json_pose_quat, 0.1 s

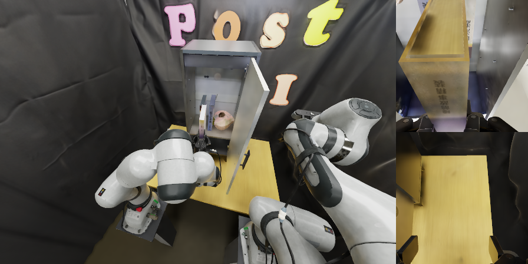R 348 -390 572, 47 0 -88, -1 -100 -1, 89. L 429 81 472, 75 10 66, -13 99 0, 31. Camera -192 -57 1061, 70 19 -69, 25 -97 0
{"right": {"position": [0.348, -0.390, 0.572], "rotation": [0.004, -0.970, 0.008, -0.245], "gripper": 0.089}, "left": {"position": [0.429, 0.081, 0.472], "rotation": [0.909, -0.028, 0.413, 0.059], "gripper": 0.031}}

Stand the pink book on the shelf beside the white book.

{"left": {"position": [0.448, 0.078, 0.455], "rotation": [0.913, -0.017, 0.406, 0.040], "gripper": 0.000}}
